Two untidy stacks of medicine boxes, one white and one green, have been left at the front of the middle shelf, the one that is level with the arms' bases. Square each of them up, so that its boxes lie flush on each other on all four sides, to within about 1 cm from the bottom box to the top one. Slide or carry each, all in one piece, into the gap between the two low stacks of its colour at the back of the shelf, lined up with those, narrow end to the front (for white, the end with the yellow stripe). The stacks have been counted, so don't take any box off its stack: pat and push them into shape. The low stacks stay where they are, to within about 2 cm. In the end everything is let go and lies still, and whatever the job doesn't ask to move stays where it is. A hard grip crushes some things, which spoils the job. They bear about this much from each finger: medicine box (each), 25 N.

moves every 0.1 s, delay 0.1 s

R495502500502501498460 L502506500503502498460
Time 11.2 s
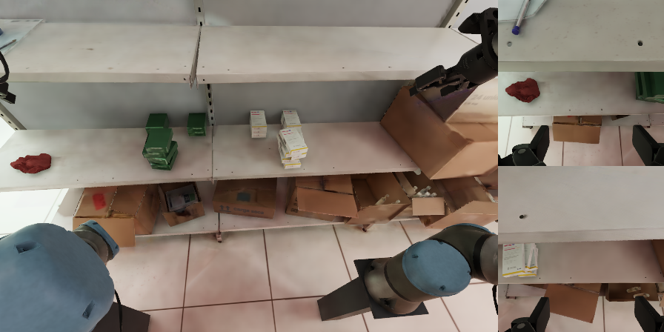C551 R622581387494586550600502509087 L356582368494587548600503507088

R490505499504502497460 L504511501505503496460
R486507499505503496460 L505516501507504494460
R486507499505504496460 L505515501507504494460
R489505499503503496468 L504512500506504496472
R488505498504502497478 L504511501506504496478
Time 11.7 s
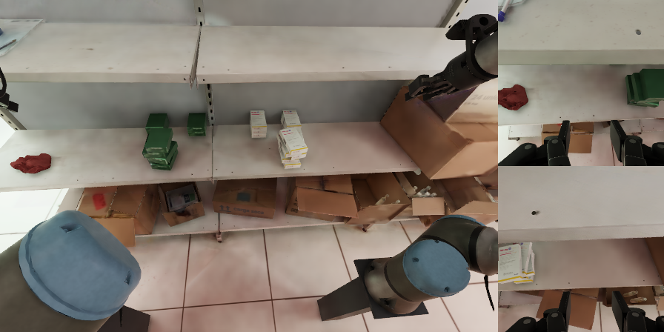C551 R617584387501583556600496504037 L357588369504583556600494501033

R488506499505502497488 L505512502506504495493
R485507499506503496500 L505514502507504494500
R486507499506503496500 L505514502508504495500
R489504499504502497500 L503511502506503496500
R489505500505502497500 L504511502506503496500
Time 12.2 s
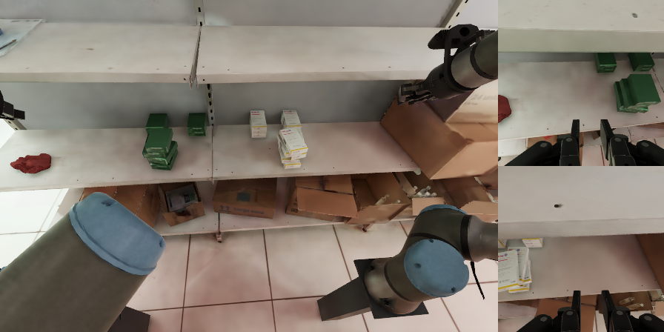C551 R611586386507578562600491500025 L359594369513576564599487495025

R489505500505502497500 L504512503506504495500
R485507500507502497500 L505515503508505495500
R486506500507502497500 L505514503508505495500
R489505500506502497500 L504510502506503496500
R490505500506501497500 L503511503506502496500
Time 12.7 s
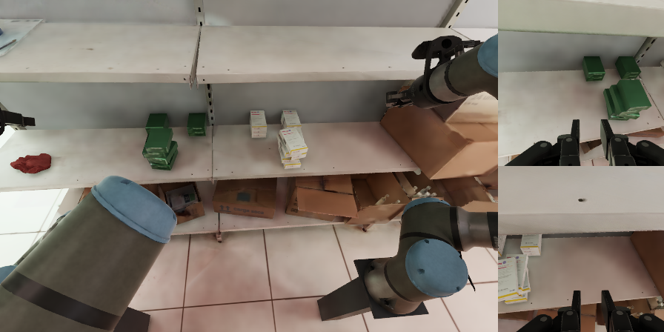C551 R605589386513572569599486496025 L361600371523567570597480487025

R489505501506501497500 L504512503507503496500
R485506501508501497500 L505515504509504495500
R485506501508502497500 L505514503508504495500
R489505500506501498500 L504511503506503496500
R490505501506501498500 L504511503506503496500
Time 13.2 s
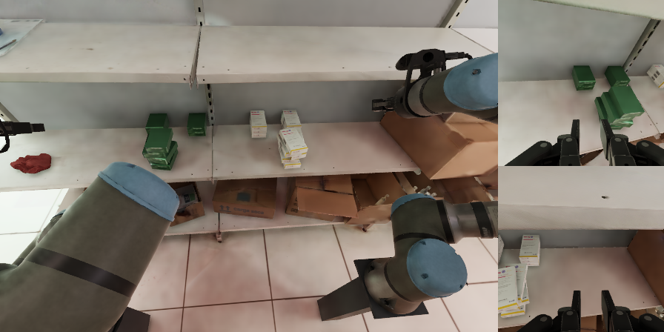C551 R599591387518563576598482492025 L363606372532556576595475479025

R488506501507500498500 L504512504507503495500
R485507501509501498500 L505514504508503495500
R485506501509501498500 L505514504509503495500
R489504501507501498500 L504511503507502496500
R488505501507500498500 L503511503507502496500
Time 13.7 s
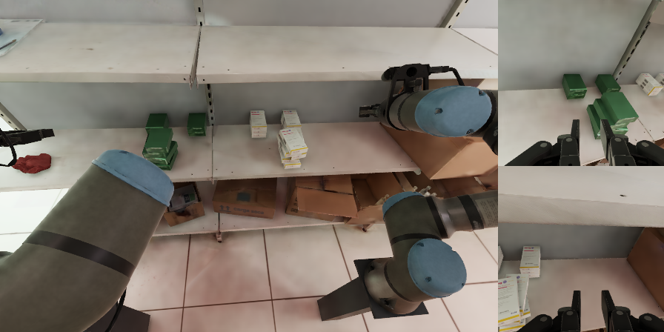C551 R594594387521552583597480488025 L366612374539544581591471472025

R488506501508500498500 L504512504507502496500
R485507501510499497500 L505514505508503495500
R485506501510499497500 L505514505508503494500
R488505501508500498500 L503510503506502496500
R489505501508500499500 L504511503507502496500
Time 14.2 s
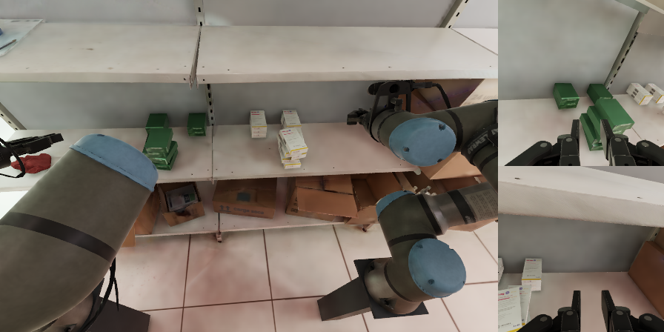C551 R588596388522541589597479486025 L367617375545533583588468465025

R489505501508499499500 L505511504508502496500
R486506501510498498500 L506514505509502495500
R485506501510499498500 L505514505509502495500
R488505501508499498500 L504511504506501496500
R489504501507499499500 L504511505507501496500
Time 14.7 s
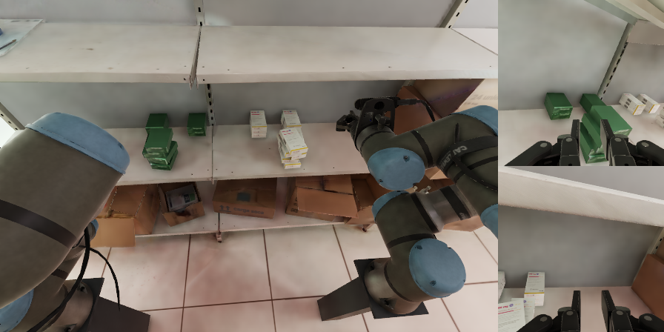C551 R583599388522528594596478484025 L370622377549519585585467458025

R489505501507498499500 L505511505507501496500
R487505501508498499500 L506514506509501495500
R487506501509497499500 L506513506508501495500
R488505501508497499500 L506512505507500496500
R488505501507497500500 L506512505506500497500
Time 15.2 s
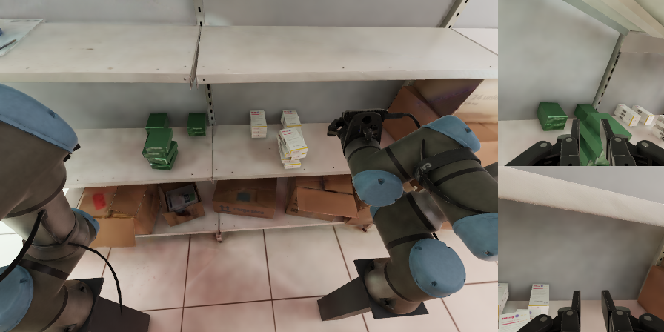C551 R578601389518516597597479485025 L372628380551506586582466454025

R488505501506497501500 L506513506506500498500
R488505501506496501500 L506513507505500498500
R488506501506496500500 L506513507505499498500
R488505501506496500500 L506513506505499498500
R487506502505495501500 L506513507504498500500
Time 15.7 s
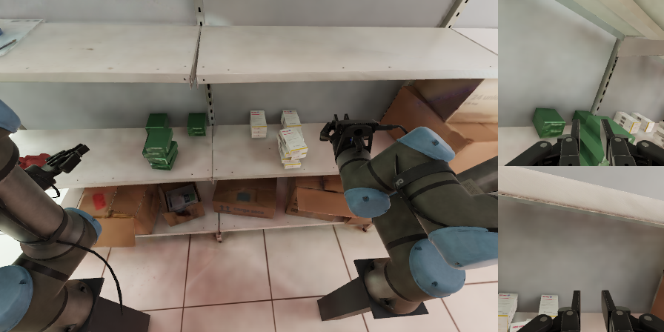C551 R573603389513507599597481488025 L375634382550497587581468452025

R487505502503494502500 L506513507502498501500
R487506502502494502500 L506513508501497502500
R488505502503494503500 L506514507501497502500
R488506503503494503500 L506514507501497503500
R492504502502496502500 L504509505
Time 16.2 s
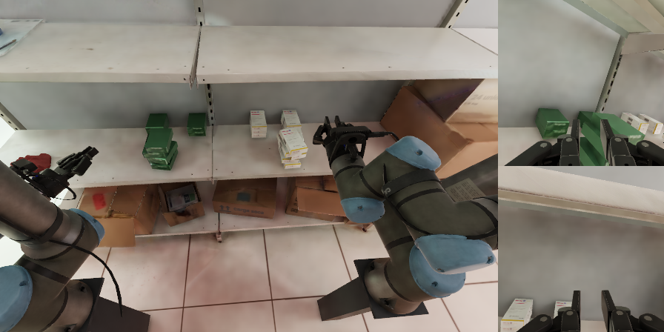C551 R567605390503502600599485497025 L377640385546496588584471454025

R491504502503492503500 L503508505500494504500
R489504502505487505500 L503509506500488506500
R486506502505486506500 L505513507501489506500
R488505502503491504500 L505514507500494505500
R488506502502494503500 L505515506500498504500
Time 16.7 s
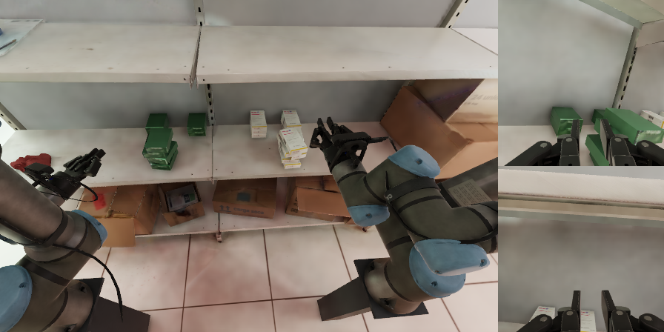C551 R562608391488496599599491511025 L379645388536498593591477464025

R488505502502495503500 L505514507500498504500
R491505501502496503500 L504511505500498503500
R491505501501497502500 L504511504499499502500
R490506501500497501500 L504513503498499503500
R488507501498497501500 L505516505498500504500
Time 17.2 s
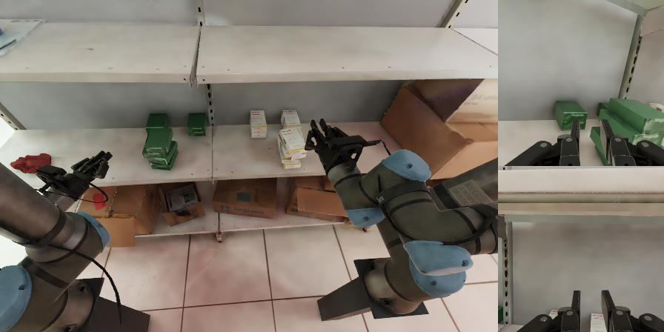C551 R557610392482493598598495518025 L381650390534501594593482467025

R487506501498496501500 L504515505498500504500
R489505501498497501500 L504513504498500503500
R489505501498497501500 L503513503497500503500
R489505500497498501500 L504514503497500503500
R489506500497498501500 L503514503497501503500
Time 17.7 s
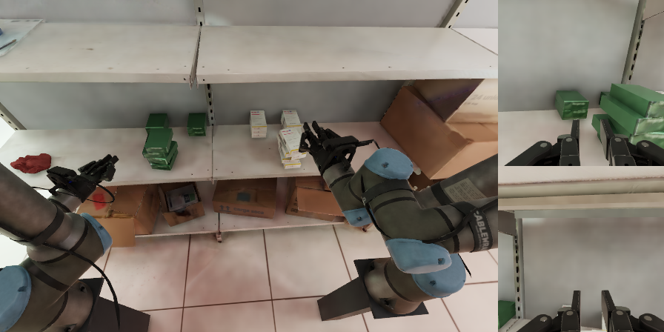C551 R552612392477496597597497523025 L383657392534506594593485468025

R490506500 L504513502497501503500
R492505501498499500500 L502511502497501503500
R492504501498499500500 L503510502498500502500
R494503501 L501508502498500502500
R494503500498499500500 L502507502
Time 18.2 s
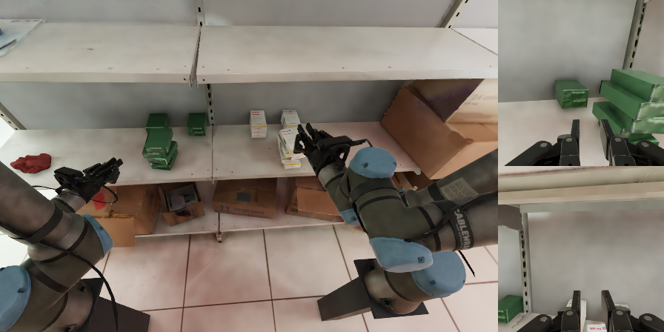C551 R548615392476500597597498524025 L385662393534512593594488467025

R495503500 L501507501498501502500
R494503500497499500500 L502507501
R495503500 L501507501498501502500
R495502500 L501506501
R496502500499499500500 L501505501498501501500
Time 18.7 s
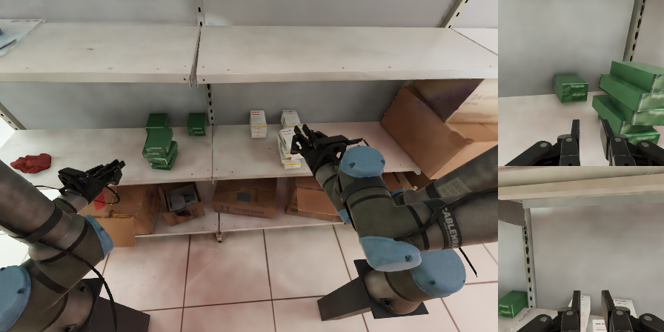C551 R546616392475502597597499525025 L386665393535515593594489467025

R496502500 L501505501
R497502501498499500500 L501504501498501501500
R497502501 L501504501
R497501501 L501503501
R497501500 L501504501499500501500
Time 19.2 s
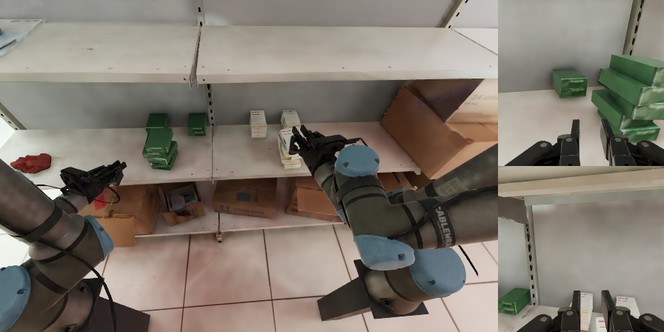C551 R544617392474504596596499526025 L386667393535517592593489466025

R497501500499500500500 L501503500
R498501500 L500503500
R498501500 L500503501499501501500
R498501500499499500500 L500503501
R497502500 L500503501
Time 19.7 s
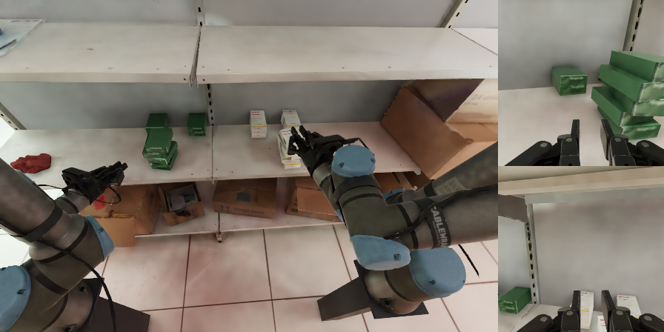C551 R544617392473505596596499527025 L386668393536519591593490465025

R497501500 L500503500
R497501500499500500500 L501503501499500501500
R498501500 L501503500
R498501500 L501503501
R498501500
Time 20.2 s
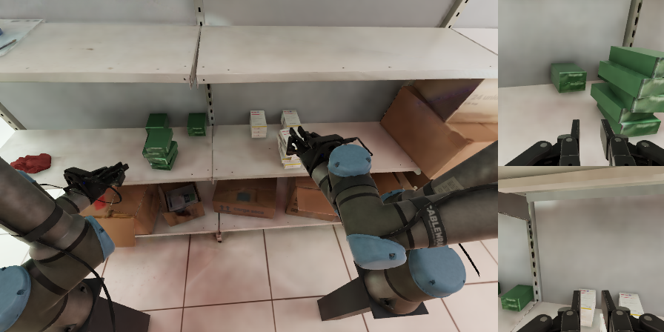C551 R543618392473507596596500527025 L387669393536520591593490466025

hold
hold
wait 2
R495500500499500500500
R480501500499499500500
R459504501498497500500
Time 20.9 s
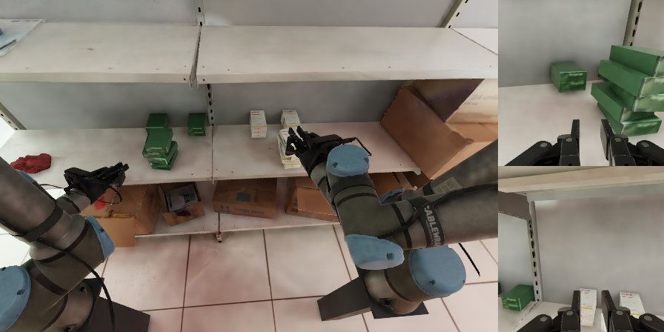C551 R540618392472507596596500528025 L387670394536520591593490465025

R438509501497496501500
R421516502496495501500
R407525502496494501500
R399536504496493501500
R396548505495493501500
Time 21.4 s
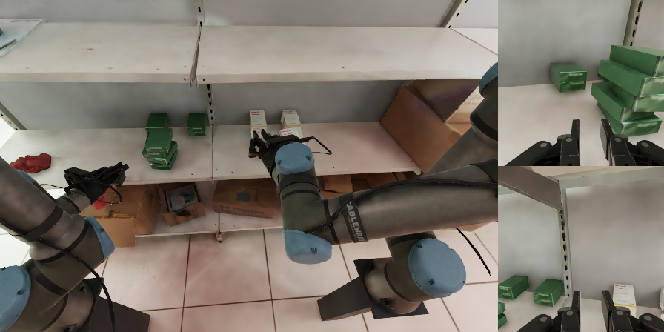C551 R504626393464512593593503536025 L387670394536520591593490465025

R398559507495493501500
R404567507495493501500
R414571507495494501500
R427570507495495500500
R442564507496496500500
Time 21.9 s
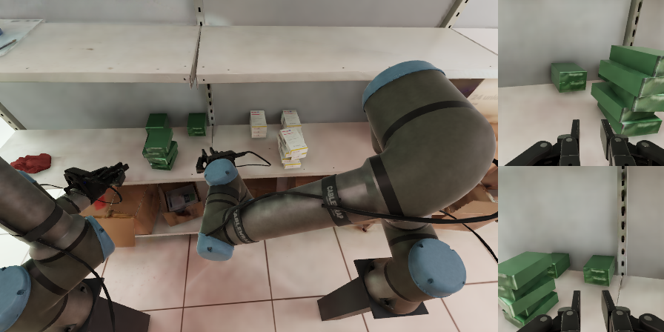C551 R461655396455518587589508545025 L387670394536520591593490465025

R458552506497496500500
R475534503
R490515502
R498504501
hold
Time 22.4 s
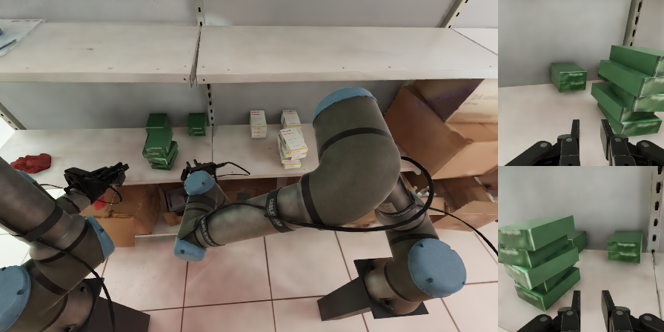C551 R450670398452521585587509547025 L387670394536520591593490465025

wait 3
R499502505 L502502505
R497504510 L503503511
R496505514501499501500 L505505515500501500500
R495505515 L505505515
R496505515 L505505515
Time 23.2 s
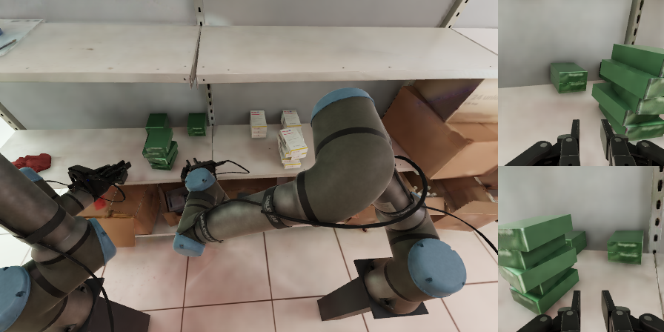C551 R449671403451520585587510548025 L388671399537520591593491465025

R496505515 L505504515501501500500
R496505514 L504504515
R497503510501499500500 L503503510
R497504509 L503503510
R497504511 L504504511500501500500
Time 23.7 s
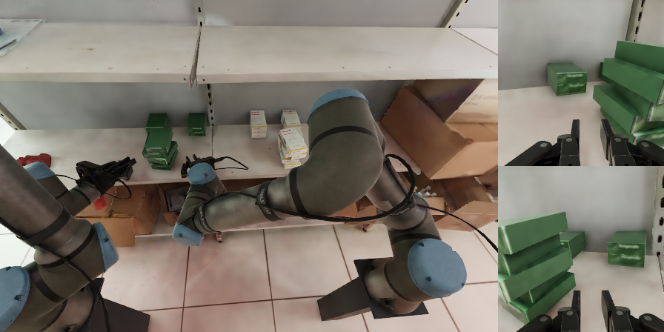C551 R447673408450519585587509549025 L390673404537519591593491464025

R496505514 L505505515
R496505515500499500500 L505505515
R496505514 L505505515501501499500
R496505515 L505505515
R496505514501499500500 L505505515
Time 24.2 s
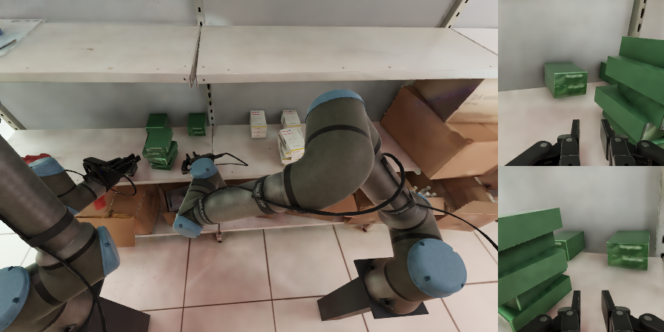C551 R445675414449519584586510550025 L392675411539518590592491462025

R498504510 L503503510
R497503510 L503503510
R496503511 L503504511500501500500
R496505514501499500500 L505505515
R496505514 L505505515
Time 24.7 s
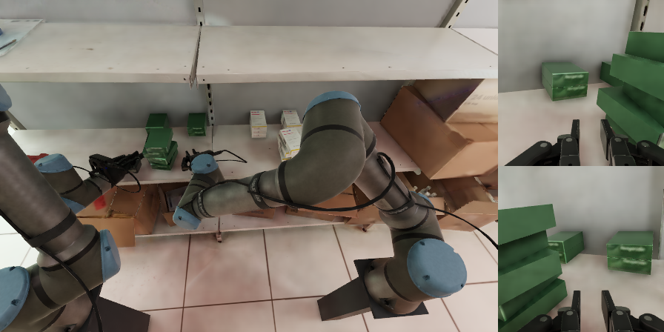C551 R444677420449518584586509551025 L394677416540518590592491461025

R496505514 L505504515501501500500
R496505515 L505505515
R497506514500499500500 L505505515
R498504510 L504503510
R495504509 L504504509
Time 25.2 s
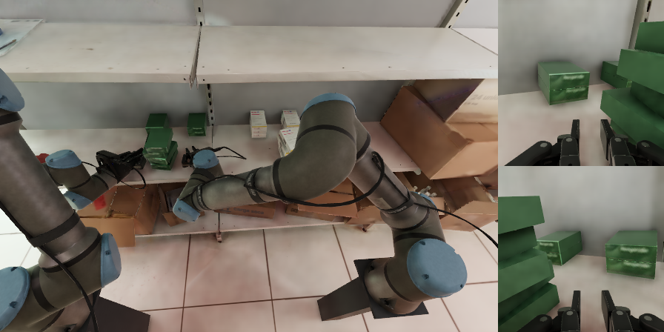C551 R442679426447517583585509552025 L396679423541517590591491460025

R493505509 L505506510
R492507510 L506507512
R496505506 L510504507
R499502502 L513501503
L517500501
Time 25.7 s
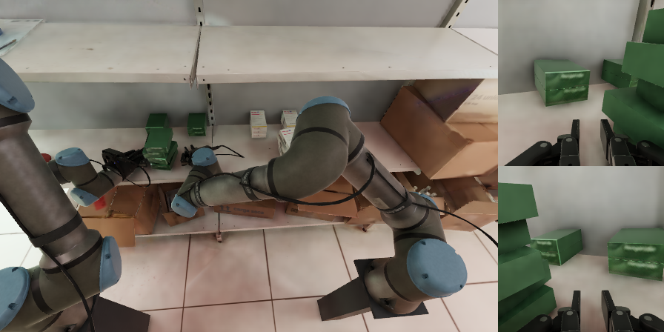C551 R440681429447517583585509552025 L400681426541517590591491460025

R501500500 L517500501
L517500500
R502500500 L516500501
L516499501
L513499501
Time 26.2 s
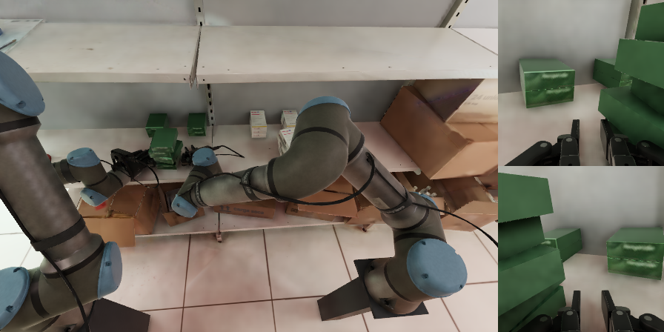C551 R441682429447518583585509552025 L407681427541517590591491460025

R497498500 L510499500
R494498500 L508499501
R493498500 L506499500
R496501499 L504499500
R498502498
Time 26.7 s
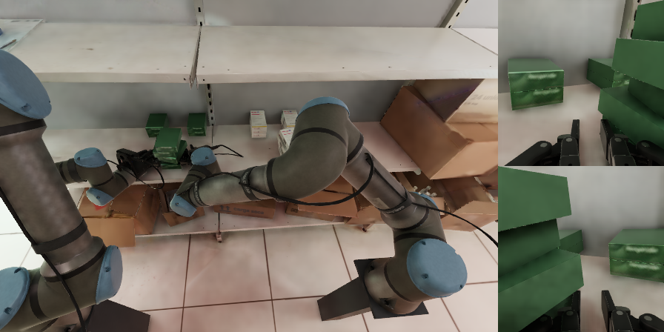C551 R439681429447517583585509552025 L411681427541517590591491460025

R499502498
R505502499 L499499500
R511500500 L497498500
R516499501 L495498499
R517496503 L495498499
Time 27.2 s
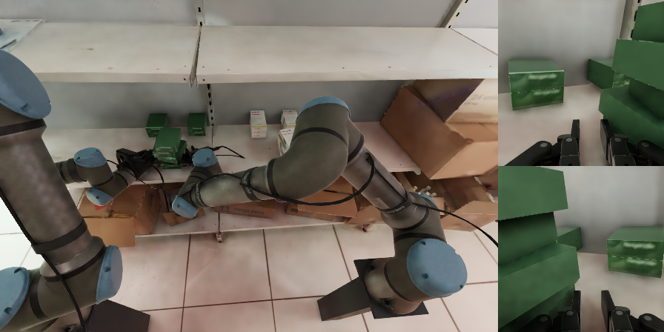C551 R442682429447518583585509552025 L410681427541517590591491460025

R517497503 L495499499
R517497502 L495499500
R517497502 L494500499
R515497502 L495499499
R510482499505500501500 L497485497505500501500
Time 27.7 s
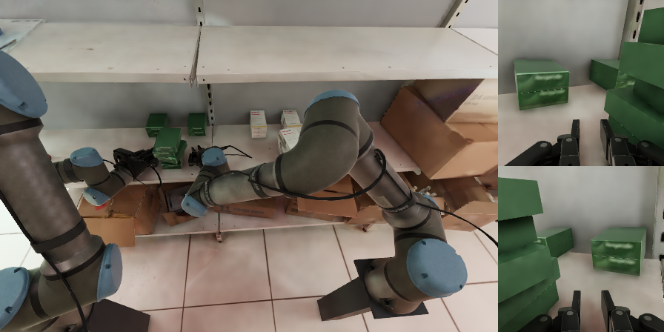C551 R449682429447518583585509552025 L408681427541517590591491460025

R504468496509500501500 L500471494509500501500
R502458493513500501500 L501460492513500501500
R501458492512500501500 L500460491512500501500
R495473494508500501500 L501474495508500500500
R488486497503500501500 L501488498
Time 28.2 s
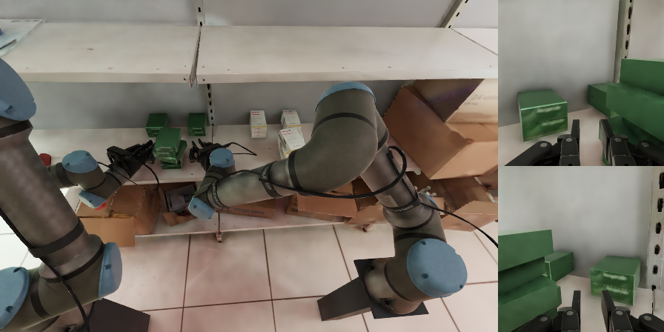C551 R450667427447504585585502553025 L408666424541503591591499459025

R483497499 L503499500
R484499499 L502500500
R484500498 L503500500
R484500499 L502500500
R489500499 L502499500
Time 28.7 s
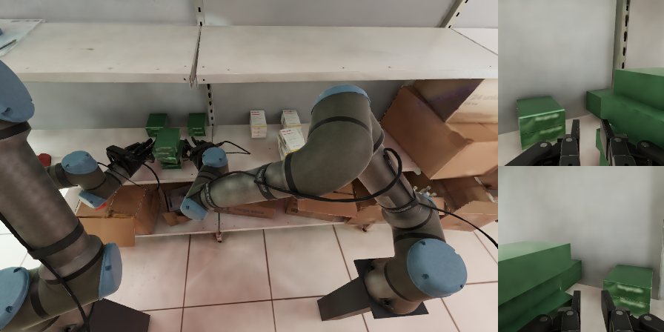C551 R442666426447503585585502553025 L409666424541503591591498459025

R492500500 L504499500
R494501499 L506499501
R494501499 L506500501
R496501499 L504500501
hold
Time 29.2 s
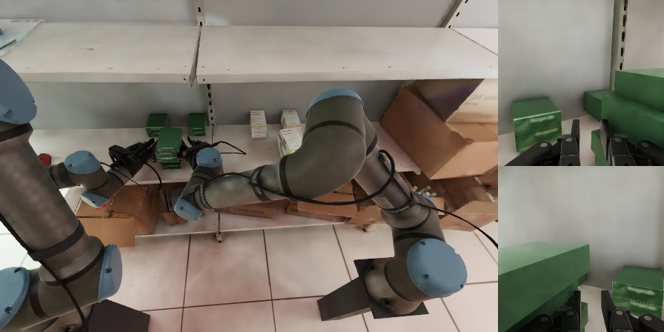C551 R439666426447503585585502553025 L411665424540503591591498460025

hold
R505500500 L498500500
R511499501 L496500499
R516498501 L494499499
R518496503 L493499499
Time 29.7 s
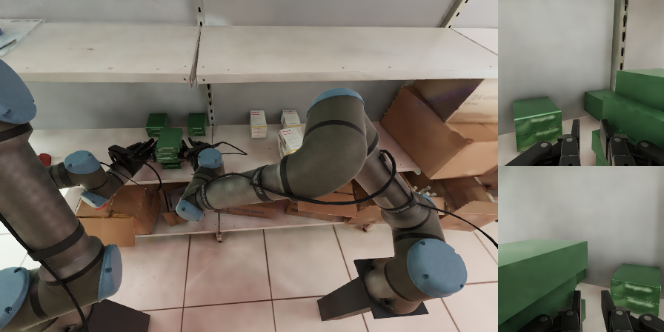C551 R442666426447503584585502553025 L410665424541503591591498459025

R517497502 L493499499
R517497503 L493499499
R510490503501501500500 L496492500
R505483503502501500500 L498486502502500501500
R501478503503501500500 L500480503
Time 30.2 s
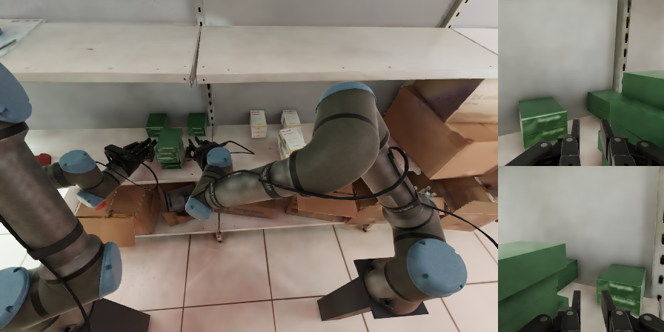C551 R448664427447503585585501553025 L408663424541503591591498459025

R501477503503500501500 L500480503503500501500
R495485502 L501486502
R489491501 L502494501
R484496500 L503498501
R484499499 L503498501
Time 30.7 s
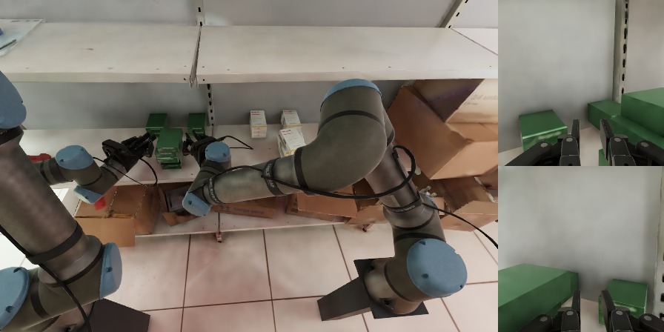C551 R444658427447500585585501553025 L409658424541501591591500459025

R487500499 L503498501
R490500499 L505499501
R492501499 L506499501
R494501500 L506499501
R496501500 L503500500
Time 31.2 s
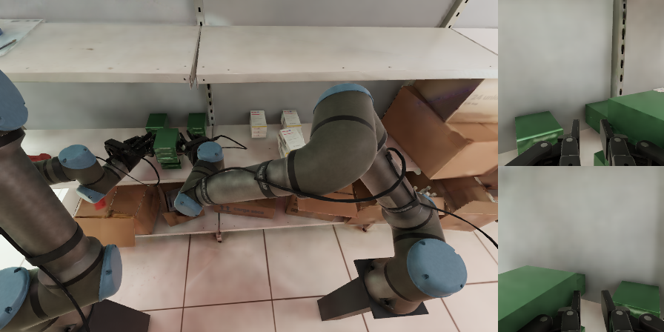C551 R439658427447500585585501553025 L411658425541501591591500459025

hold
hold
R505500497 L497500496
R510500494 L492500492
R511499493 L490500492
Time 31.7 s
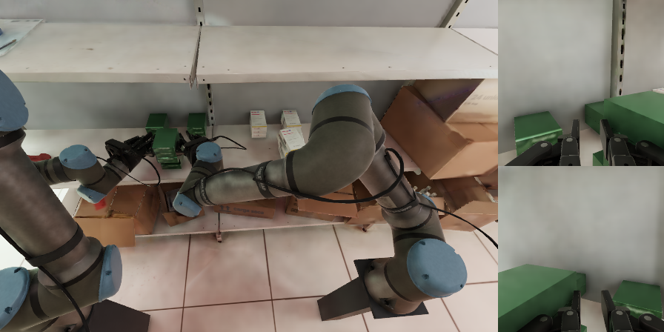C551 R441659426447500585585500553025 L410657424541501591591500459025

R509499491 L494502490
R508500489498500500500 L499504488498500500500
R509502486 L501505485
R509501487497500500500 L500505486497500500500
R509502486497500500500 L500506486497500499500
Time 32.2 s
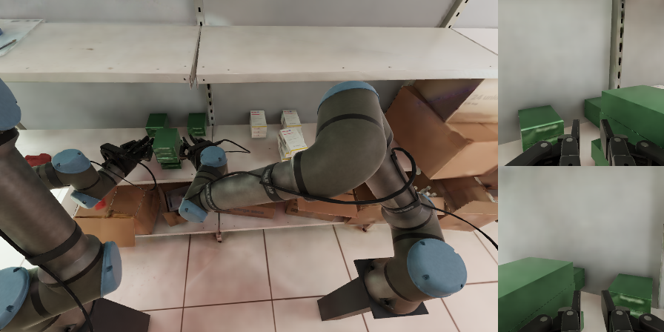C551 R445660420447503585585502553025 L409659418541503591591499459025

R509501487497500500500 L500506486497500499500
R510501486497500500500 L501506485497500500500
R507500491 L500504489
R507500490498500500500 L500503490498500500500
R507501490498500500500 L500504489498500499500
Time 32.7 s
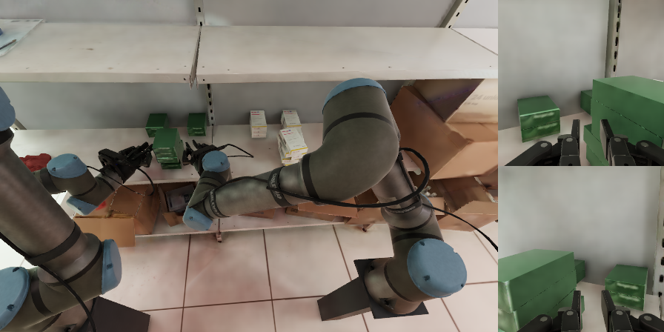C551 R448661416447506584585503553025 L409661413541506591591497459025

R509502486497500500500 L501505486497500500500
R509502487 L500506485497500500500
R510502486497501500500 L500506485497500500500
R509502487 L500506485
R508501487497500500500 L501505487497500500500
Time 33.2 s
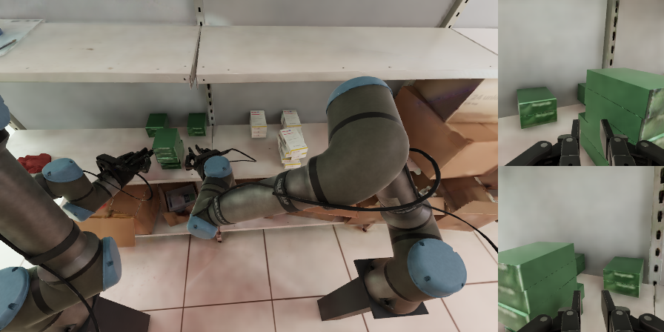C551 R452662409447510584585505552025 L409664406541510591591495459025

R507501491 L500504490
R506500491498500500500 L500503491
R506500492 L500503491499500500500
R506500491498500500500 L501503491498500500500
R506500493 L500503491
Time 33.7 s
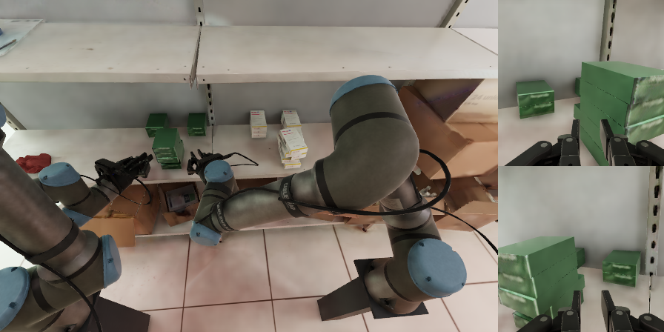C551 R454664405447512584585506553025 L409665402541512590591494459025

R505500493498500500500 L500503492
R505500493 L500503493499500500500
R504500494498500500500 L500502494
R504500495 L500502494498500500500
R503499496 L500502494
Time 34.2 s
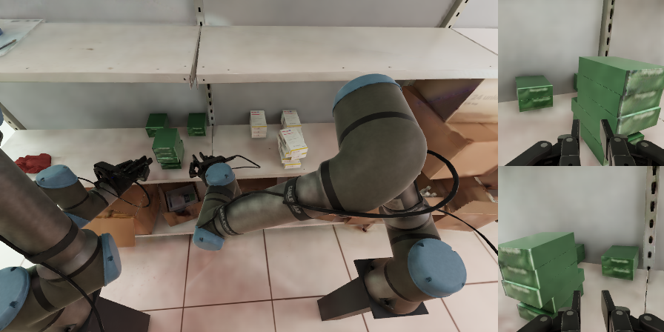C551 R456664402447515584585508553025 L409667399541514590591493460025

R503499495 L500502495
R503499496499501500500 L500502496
R503499497 L500501497499500500500
R503499497 L500501497
R502498497 L500501497
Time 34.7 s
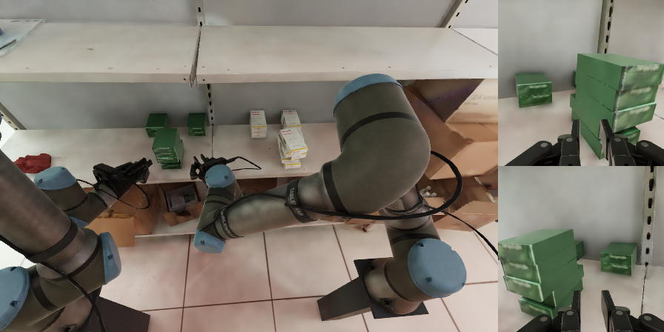C551 R457665401447516584585508552025 L409667397541516590591492460025

R502499497 L500501497
R502498498 L500501497
R502499498499500500500 L500501497
R502499498 L500501498499500500500
R502499498 L500501497
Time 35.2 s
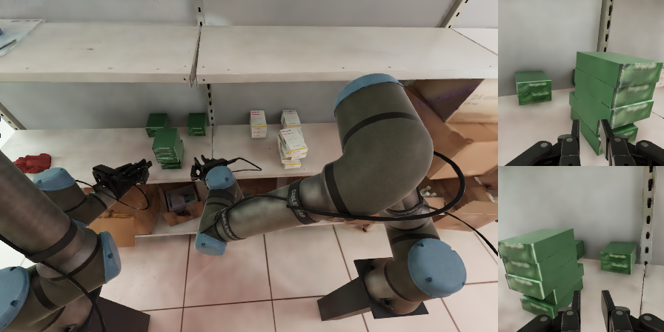C551 R458665399448516584585508552025 L409668396541516590591492460025

R501498498 L500501497
R502498498 L500501498
R502499498 L500501498
R502498498499500501500 L500501497
R502499498 L500501497
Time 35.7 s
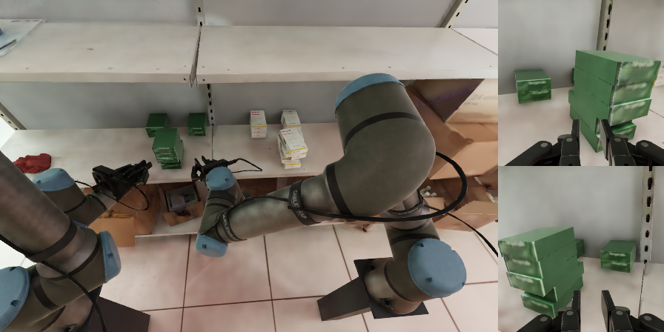C551 R458665398447516583585508552025 L409668395541516590591492460025

R501498498 L500501498
hold
hold
R501498500
R501498500
hold
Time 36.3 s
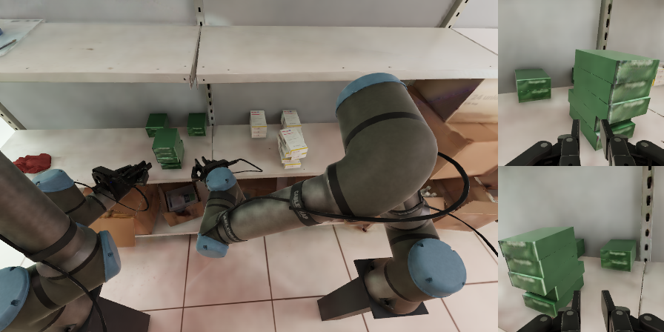C551 R459665398447517583585509552025 L409668395541516590591492460025

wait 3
R505497500 L503504497499496500500
R511495500 L505508495499493501500
R513493500 L506510494500491501500
R513493501 L507509496501492502500
R514492501 L510509497501492501500
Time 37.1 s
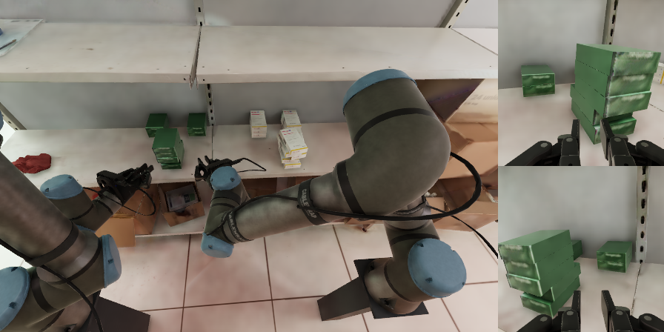C551 R462663398447517583585509552025 L411671393532517593595493468025

R515492501 L511508497500492502500
R515492501 L512508498500491501500
R514493501 L512507499500491502500
R514493501 L512507500500492501500
R513494501 L511506502501492501500
